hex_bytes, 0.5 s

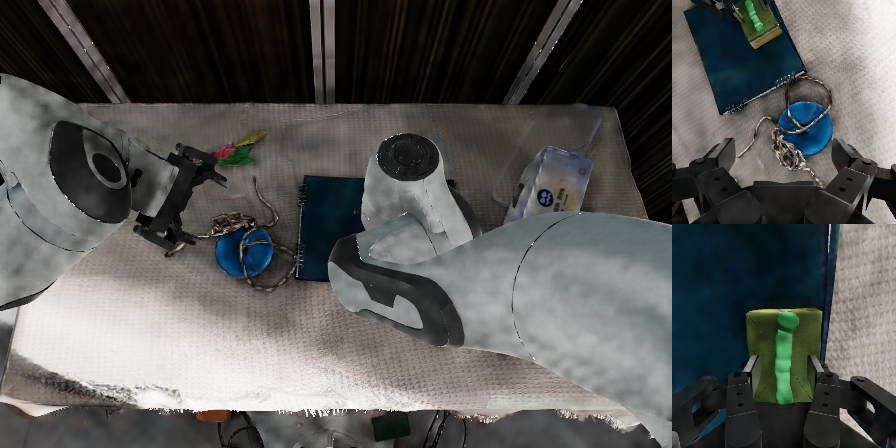R 86 789 264, 1 100 0, -2 0 -100, 43. L -188 657 281, 41 91 7, -43 26 -87, 85. Camera 851, 1 93 37, 100 -1 0

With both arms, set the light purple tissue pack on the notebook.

8507F56FE8067F38187FA95C6DD9167FB80780A424
